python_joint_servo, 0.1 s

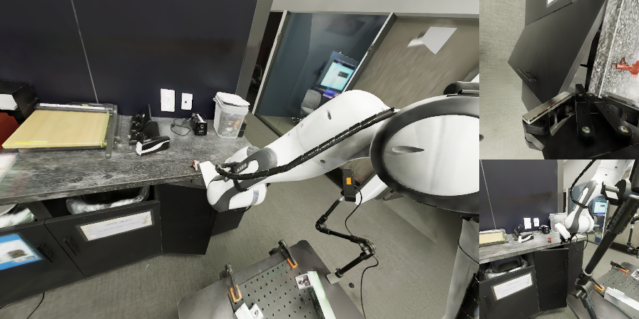R joints 10 31 2 -125 12 188 77, 670 126 26, 52 10 -85, 83 18 53, 0. Camera 183 355 565, 68 -47 -57, -39 -88 25
arm.servo_j([0.178, 0.543, 0.043, -2.180, 0.213, 3.286, 1.349])
arm.gripper.move(0.000)

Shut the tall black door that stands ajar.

arm.servo_j([0.195, 0.598, 0.061, -2.182, 0.224, 3.368, 1.354])
